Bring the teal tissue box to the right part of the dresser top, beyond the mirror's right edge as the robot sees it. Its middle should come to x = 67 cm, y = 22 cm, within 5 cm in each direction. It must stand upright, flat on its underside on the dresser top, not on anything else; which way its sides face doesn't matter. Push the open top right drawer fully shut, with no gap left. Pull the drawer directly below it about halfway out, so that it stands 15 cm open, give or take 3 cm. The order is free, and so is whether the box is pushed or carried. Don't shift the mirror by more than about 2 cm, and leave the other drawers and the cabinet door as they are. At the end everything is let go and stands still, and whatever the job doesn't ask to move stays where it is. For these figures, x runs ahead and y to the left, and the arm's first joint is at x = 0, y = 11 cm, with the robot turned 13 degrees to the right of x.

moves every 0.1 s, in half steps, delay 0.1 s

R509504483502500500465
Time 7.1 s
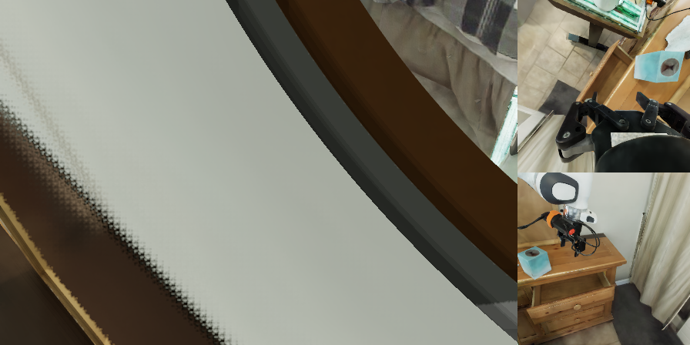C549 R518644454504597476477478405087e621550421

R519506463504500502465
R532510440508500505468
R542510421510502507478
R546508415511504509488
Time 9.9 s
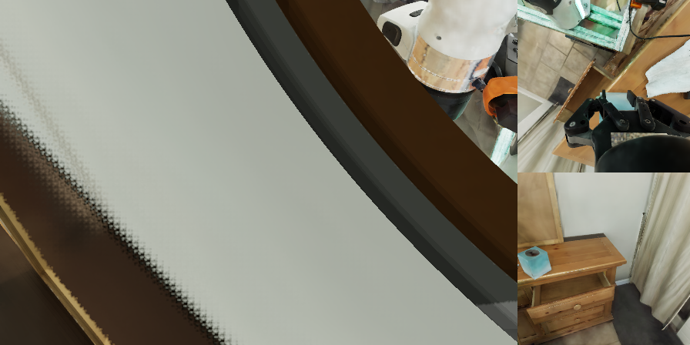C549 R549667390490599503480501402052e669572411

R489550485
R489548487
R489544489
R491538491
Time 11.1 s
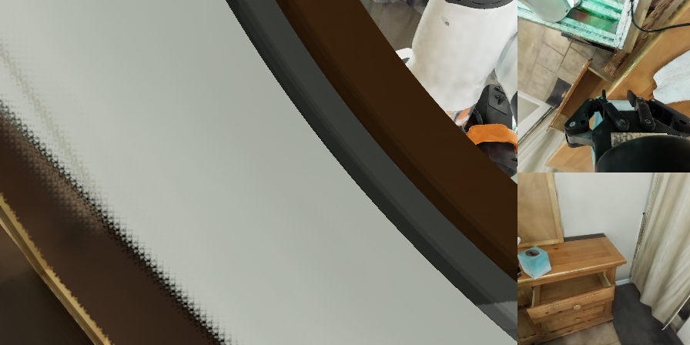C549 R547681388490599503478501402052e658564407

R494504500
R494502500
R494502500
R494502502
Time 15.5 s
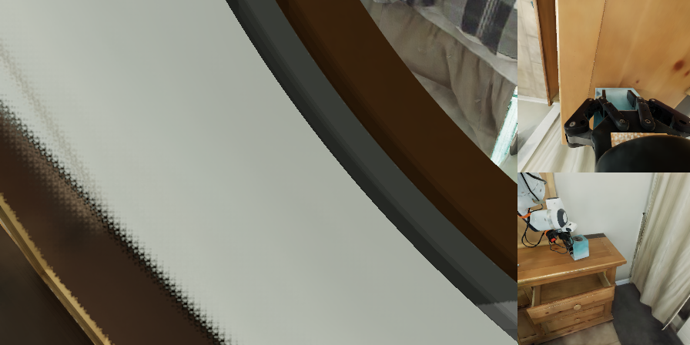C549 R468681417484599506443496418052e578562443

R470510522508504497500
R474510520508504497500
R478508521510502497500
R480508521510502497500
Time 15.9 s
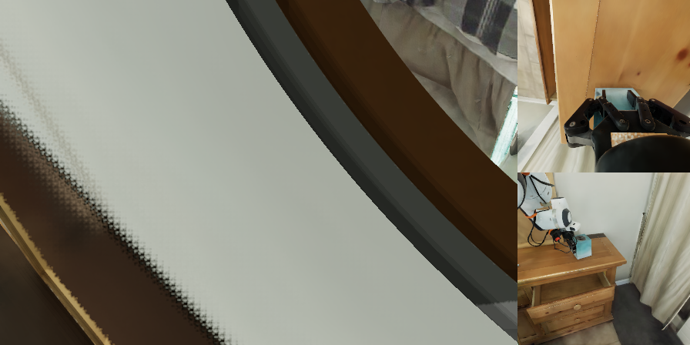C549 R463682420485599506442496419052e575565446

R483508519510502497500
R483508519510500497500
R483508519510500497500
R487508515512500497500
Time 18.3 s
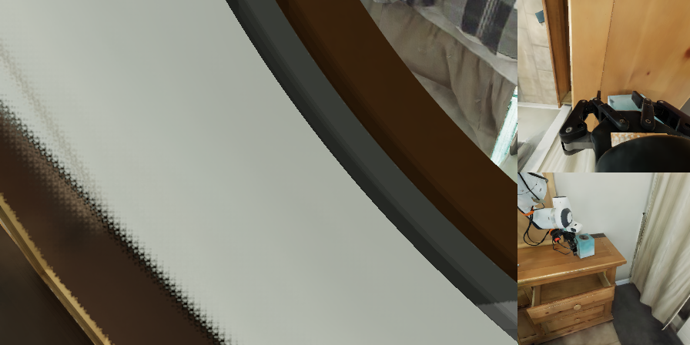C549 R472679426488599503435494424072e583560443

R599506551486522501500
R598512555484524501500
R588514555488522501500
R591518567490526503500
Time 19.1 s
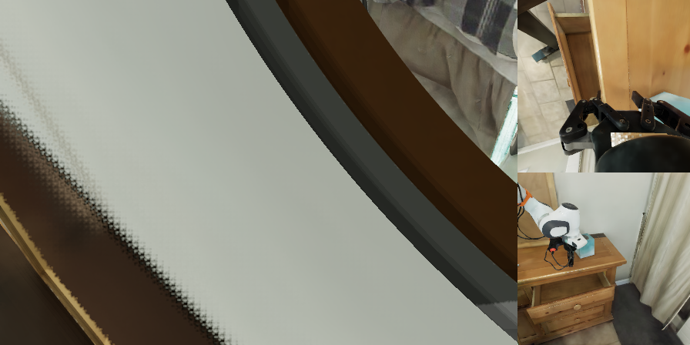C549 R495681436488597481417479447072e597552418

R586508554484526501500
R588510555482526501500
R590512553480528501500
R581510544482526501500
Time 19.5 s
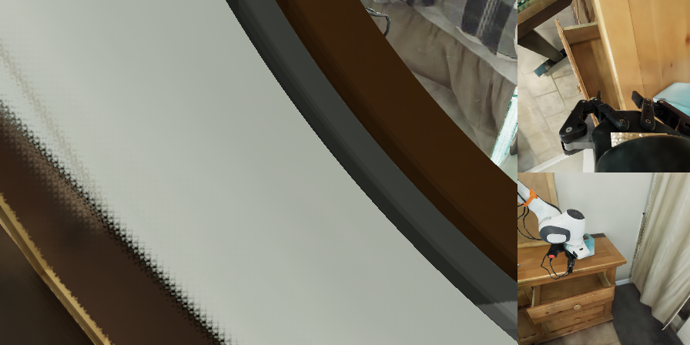C549 R506682444486595472411476462072e600552414

R583514546480530503500
R585518546478532502500
R573518539482526503500
R575526544478530502500
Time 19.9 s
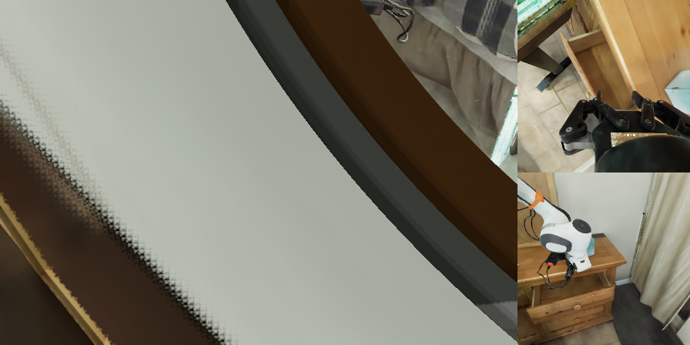C549 R516683449483591463406473478072e601552415

R575532546474534502500
R575544546468540502500
R573554547466544504500
R561564543462544505500
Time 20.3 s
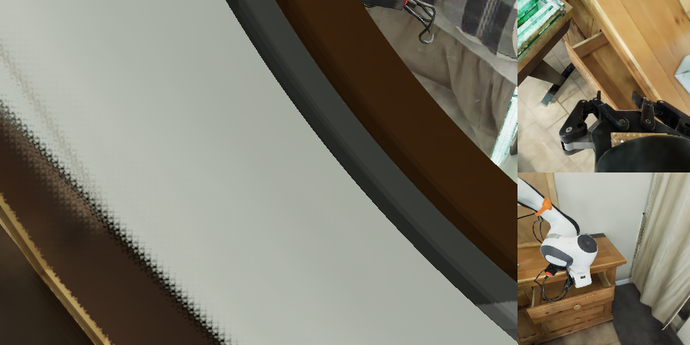C549 R526687456478587455404474497072e602552420

R551570538462544505500
R540576533460544505500
R530580532462546505500
R518586533464548505500
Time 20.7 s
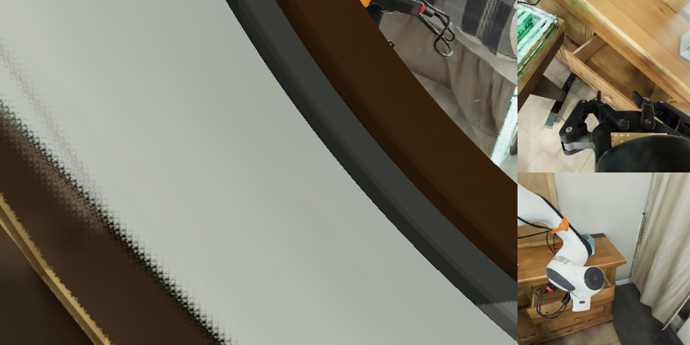C549 R535696461468577445405477522072e601553437

R508592535464548503500
R500600532464548503500
R494606532464548503500
R492584525474538502500
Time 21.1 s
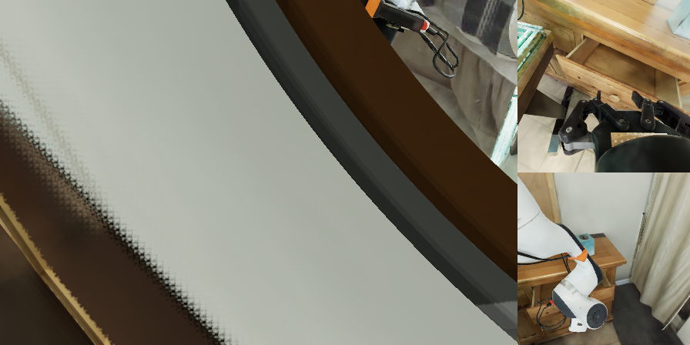C549 R538708464456566439412483545072e603560458

R488582523476536502500e506578611
R486576521480534501500e503576592
R486574521482532501500
R489558515488524499500
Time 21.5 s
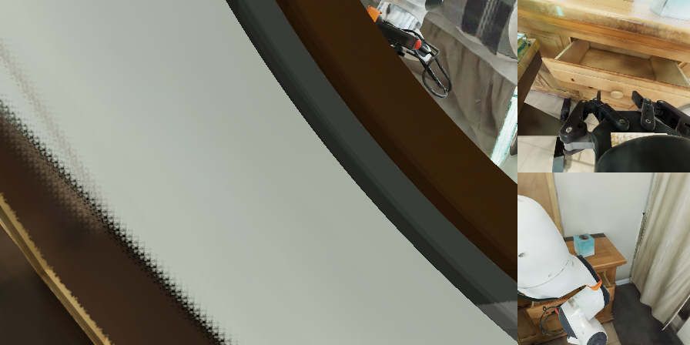C549 R537718466447557438421491560072e604571474

R491554513490522499500
R493548514494520500500
R495544514494518500500
R497538514496518500500
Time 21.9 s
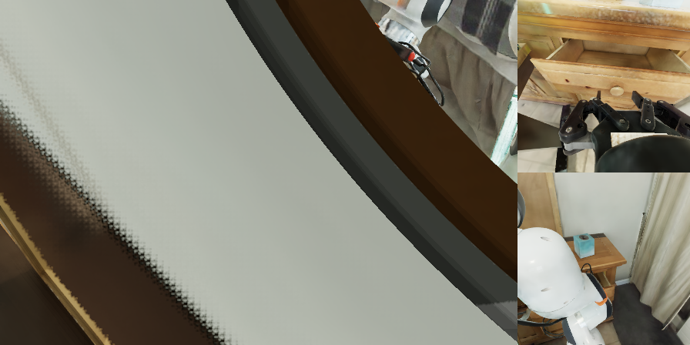C549 R536725466442553438426496567072e605579482

R497534514496516500500
R497532514498516500500
R499530512498516498500
R499528512498516498500
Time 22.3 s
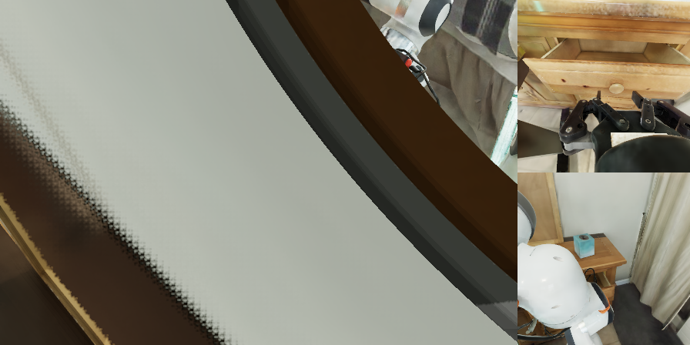C549 R535729467439550438428499570072e605584486

R501526512498514498500
R503520510500512498500
R503514510502510498500
R503510510502510498500
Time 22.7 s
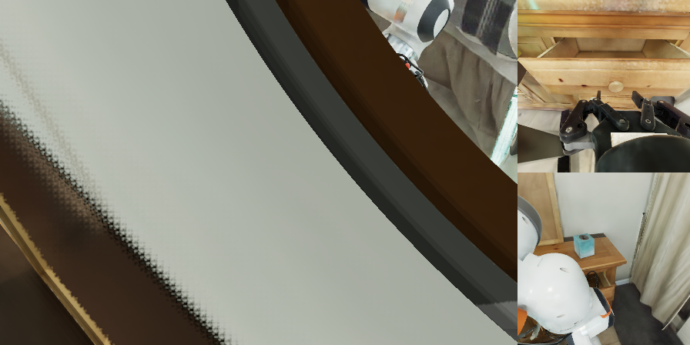C549 R535731467438549439430501572072e605586488

R503508510502510498500
R503508510502510498500
R505508508502510498500
R506506506502508500500
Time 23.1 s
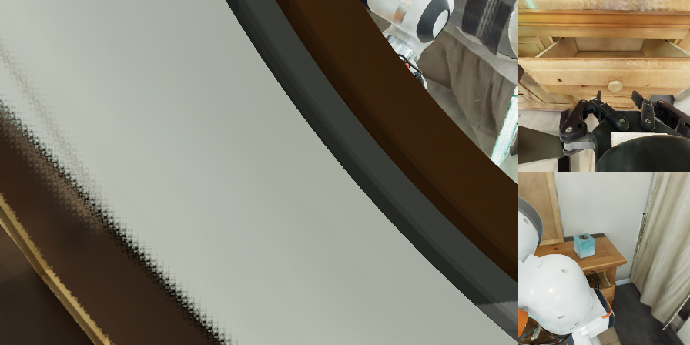C549 R534732468437549440431501573072e605587488

R506504502
R506502498
R506500496
R506498498
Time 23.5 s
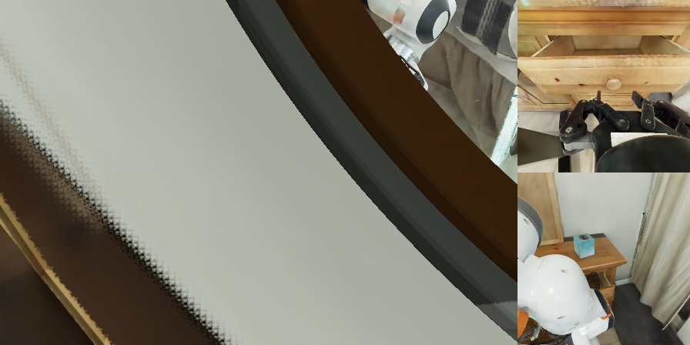C549 R534733469436550442433501574072e605587488

R504498500
R504498502
R504498504
R504496504
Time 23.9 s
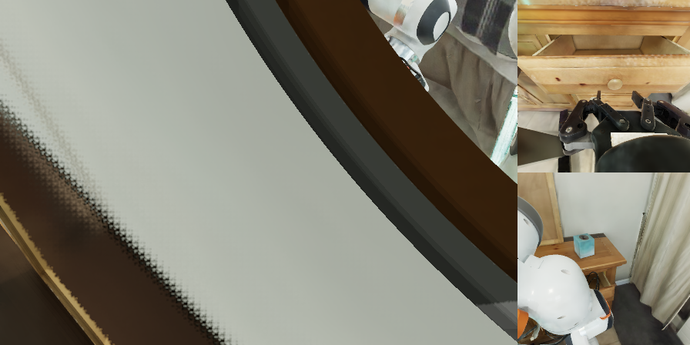C549 R535733468436550442433501574072e605587488

R504496504
R504496504
R486508493
R471520480
R452536464
R500500500500500500500
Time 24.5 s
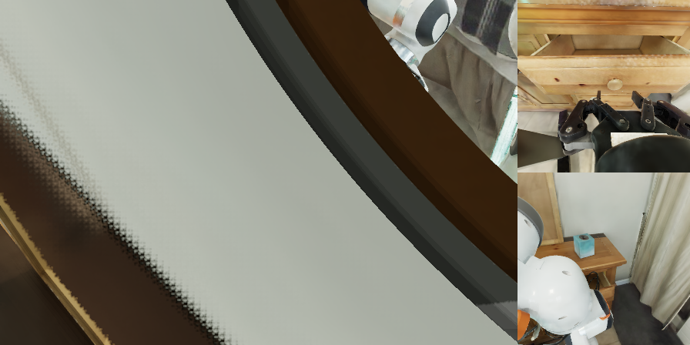C549 R534733468436550442433500575072e605587489

R500500500
R507494511
R505490512
R505490512
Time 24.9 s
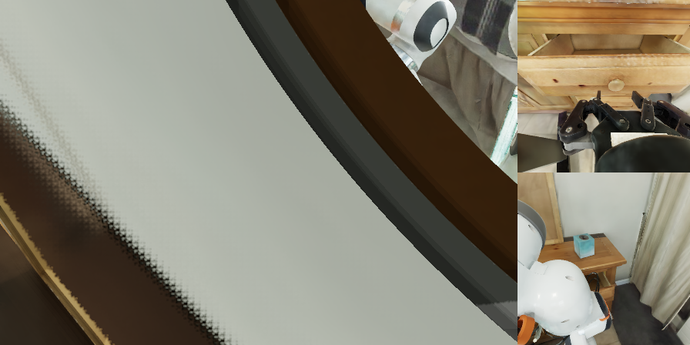C549 R533735466435550443434500575072e605589490

R497496508
R492500501
R477510488
R464520475
R446528464
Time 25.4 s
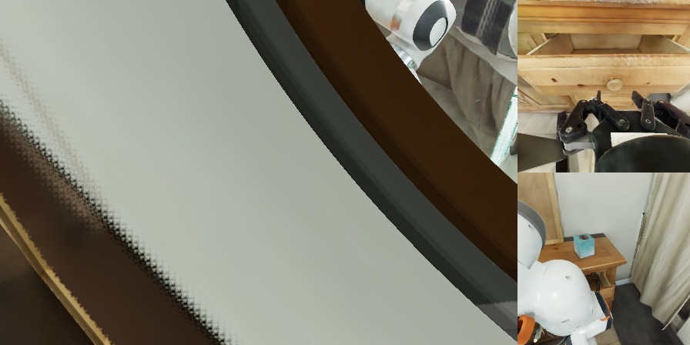C549 R533735467435550443434500575072e605589490

R431536453
R424532444
R424526440
R419520432502494496500
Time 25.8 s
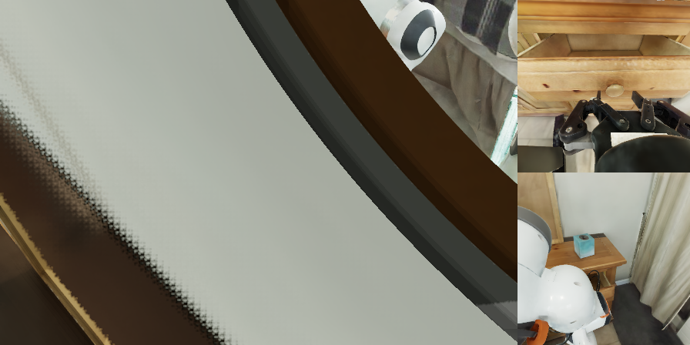C549 R526737462434549443435500576072e603593492

R415516426502494496500
R427516435502494496500
R423514426502494496500
R416514420500494496500e421524488
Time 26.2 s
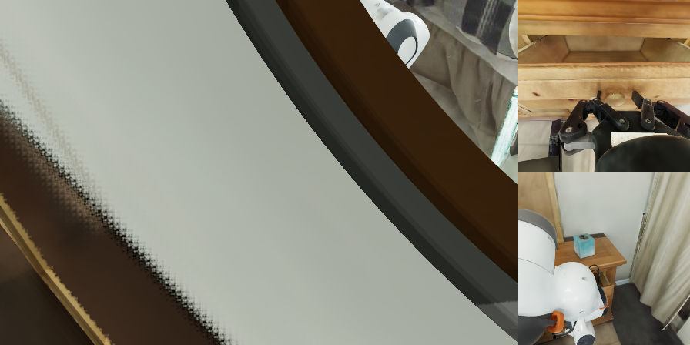C549 R518737456434549443435499576072e599596493

R419512422500494496500
R412512415500494496500
R412512413500494496500
R420512420
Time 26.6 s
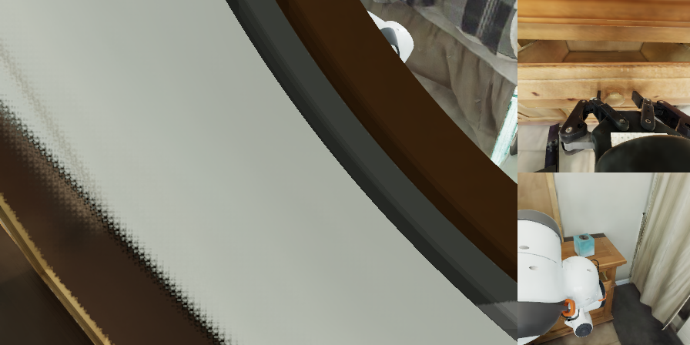C549 R509738448434550443434499575072e593598492

R425512424
R433512431
R444512442
R450514446
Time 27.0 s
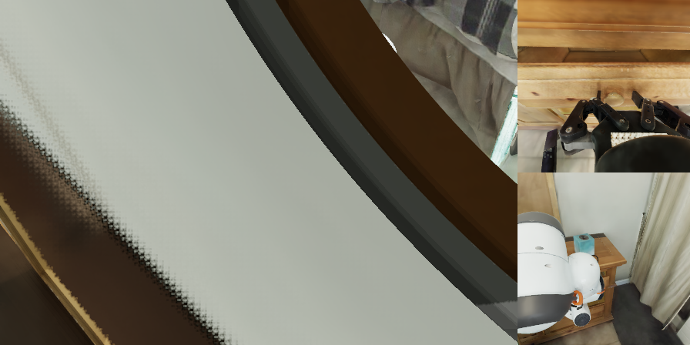C549 R501738442434549443434499575072e588601492

R456514449
R458512449
R465512453
R465512453500496496500
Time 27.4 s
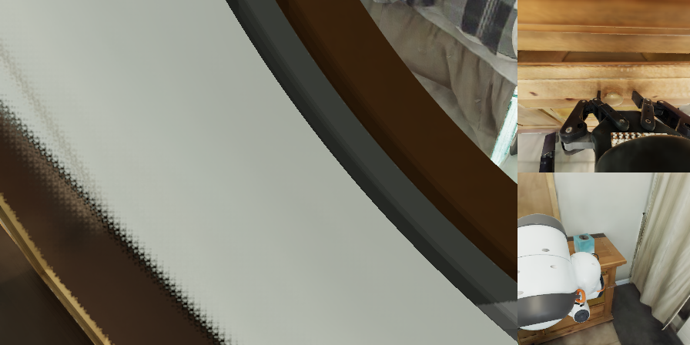C549 R497738439434549443434499575072e586602491

R467512454500496496500
R465512451500496496500
R464512449500496496500e445508478
R466512449500494496500e446508476
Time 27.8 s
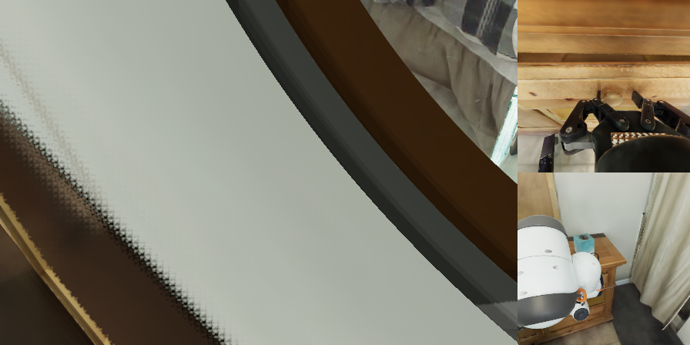C549 R496738438434549443435499576072e585603491

R469512454502494496500
R475512458502494494500
R481512461500494494500
R483512465500496494500
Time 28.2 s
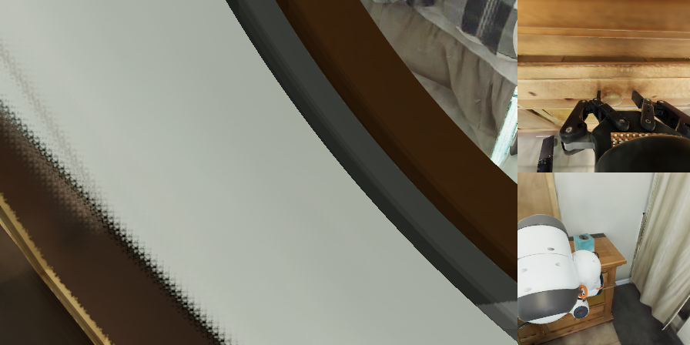C549 R494738436434549443434499576072e583604491

R484512465500496494500
R484512465500494496500
R488510467500494496500
R494508473
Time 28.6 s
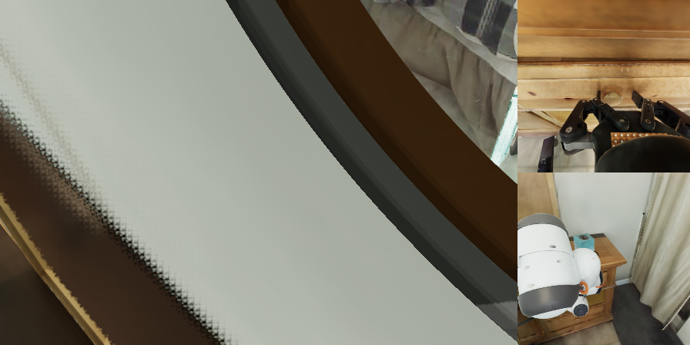C549 R492738435434550443434499575072e581604490

R501506482
R503502490
R500496494
R500494494
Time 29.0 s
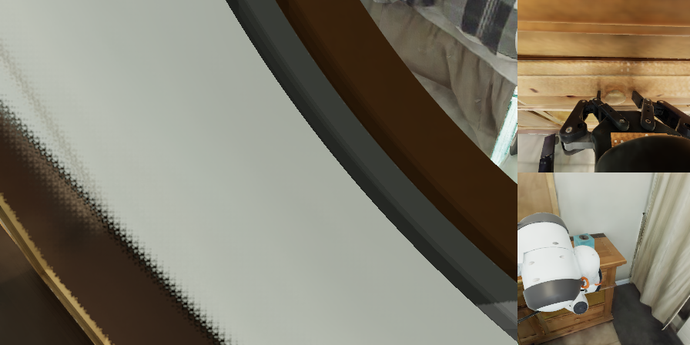C549 R492740432436552443433499574072e578604488

R500494496
R498494496
R498494496
R498494496
R498494496
R498494496
R498494496
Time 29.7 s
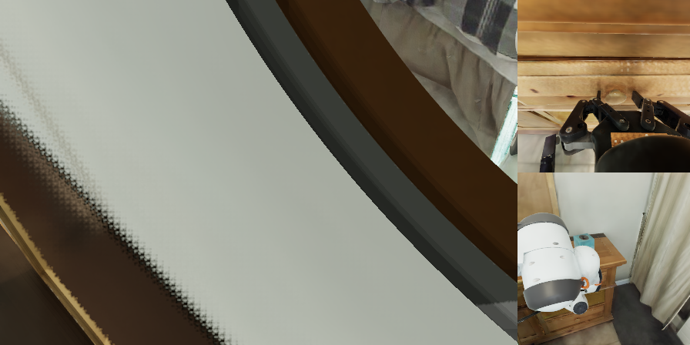C549 R492740432436552443433500574072e578604488

R508494503
R515494511
R534500529
R553506544
R564532555
R568556561
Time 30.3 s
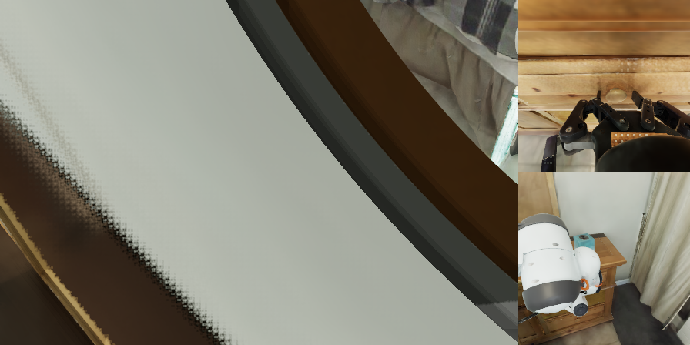C549 R494741434436550442433501574072e579605489

R562564557
R541580539
R522592528
R509602519504496504500
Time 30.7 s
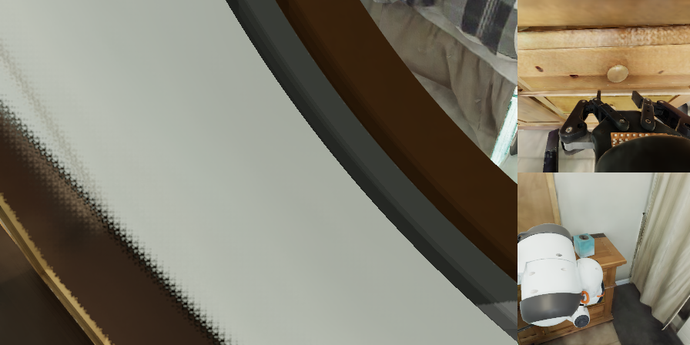C549 R501749439436551442434503575072e581610492

R505588514506496504500
R503594514508496505500
R503598514508494507500e476580498
R505602518510494505500e474582494
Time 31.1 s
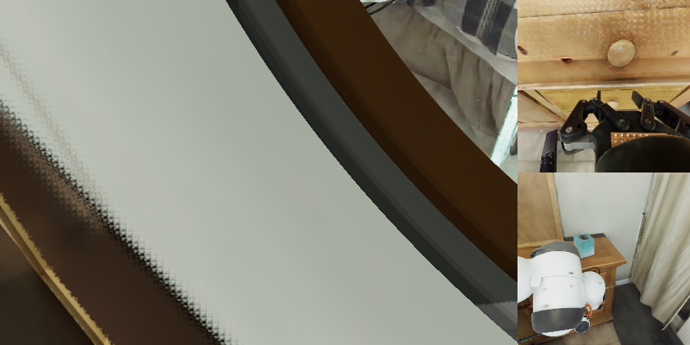C549 R501761438436550442435504576072e579621493

R507590519510494505500
R507582519510494505500
R507572519508494507500
R506564523508494507500
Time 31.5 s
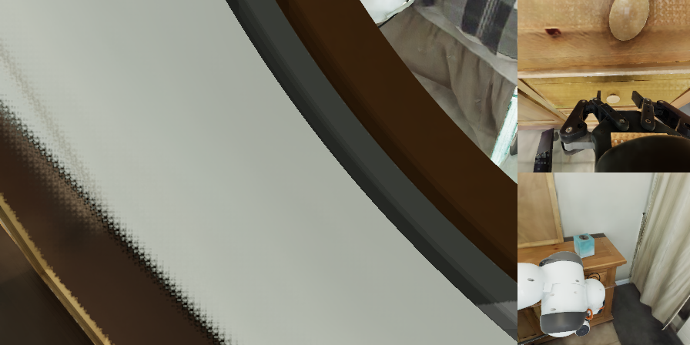C549 R500772437436550442435504575072e575631492

R508556523508496505500
R511548521508496505500
R511542521510494505500
R513536519510494505500e490520493
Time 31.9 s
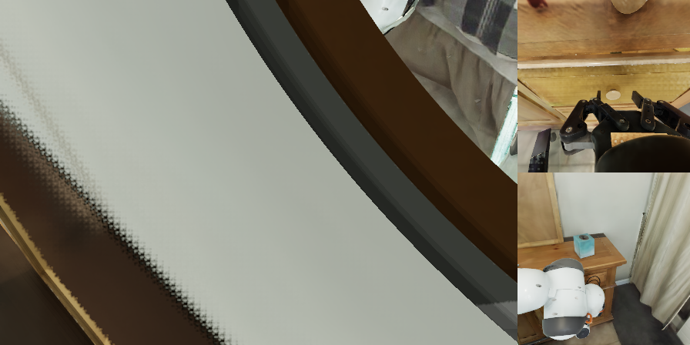C549 R499778438435550442435504576072e574637492

R513534519510494505500
R513532519508494505500
R511532521508494505500
R510526523508494505500
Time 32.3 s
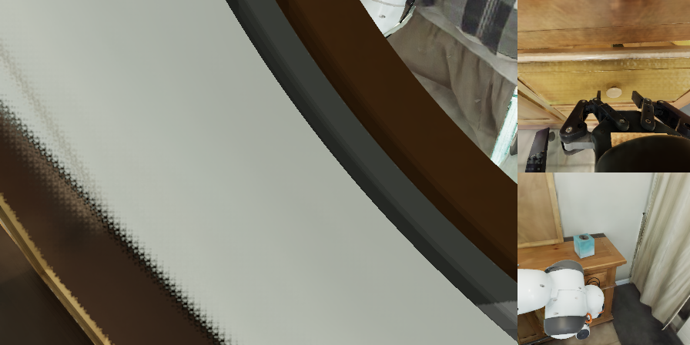C549 R499782437436549442434504575072e573640491

R512520523508496503500
R513516521508496503500
R515512521508496503500
R515510521508494503500
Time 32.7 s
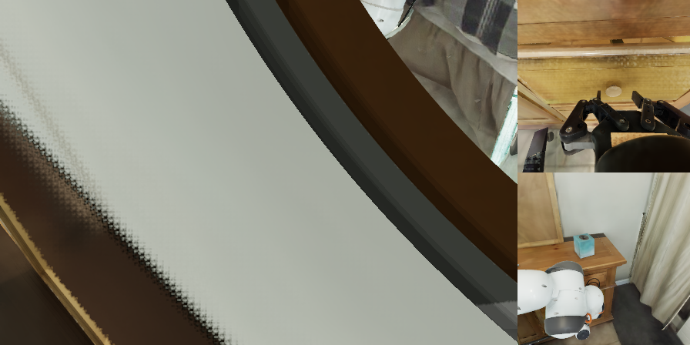C549 R499783437435549442434503575072e572641490

R515510521508494503500
R513508517508494503500
R509504511506496502500
R506500504
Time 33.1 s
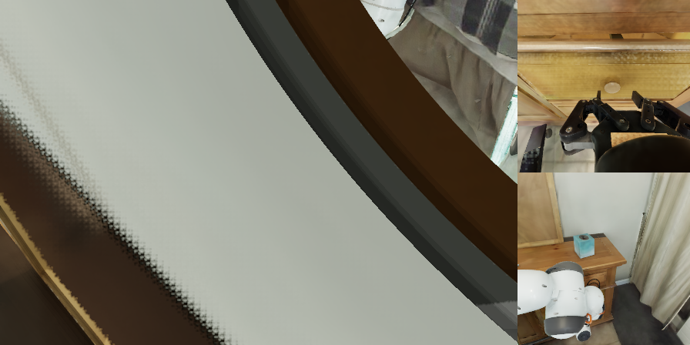C549 R500785440436551442433501575072e573641490

hold
hold
hold
hold
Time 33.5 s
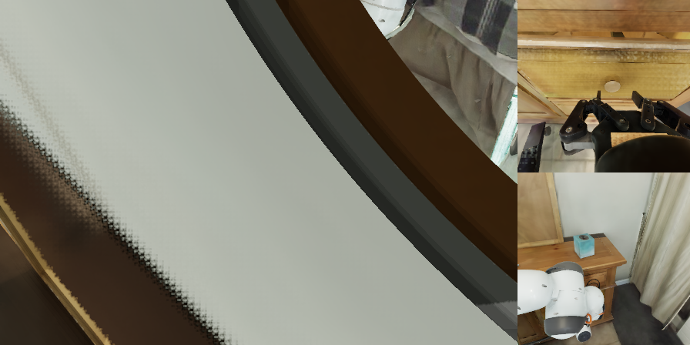C549 R501785440436551442433500574072e572641490

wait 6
R496500496
R493504491
R483512483
R474518474
R476520474
R474528474e468524474
R472532478e464526471
R471534480
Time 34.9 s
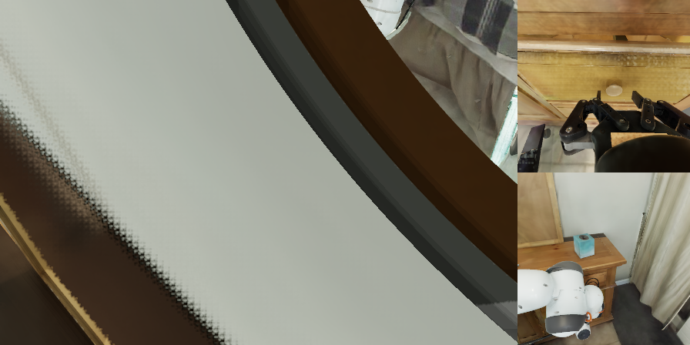C549 R499785437437550441432500573072e571642489

R473532484
R475532486
R477532490500506500500
R477532490500506500500e470524472
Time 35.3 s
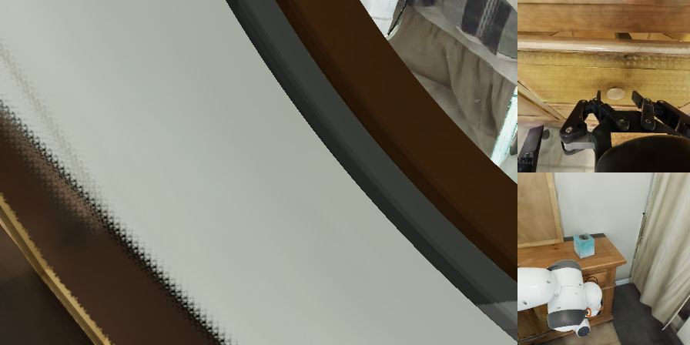C549 R496787434437550440431499572072e568644486

R477530490500506498500e468520470
R482526493
R484522495
R488520497
